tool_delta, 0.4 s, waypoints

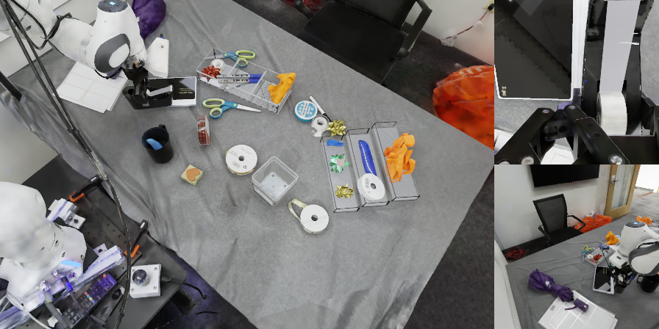R -333 898 707, -2 100 -1, 7 -1 -100, 55. Camera 985, 0 89 45, 100 0 0

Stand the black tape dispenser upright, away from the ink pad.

R478532516501503501460
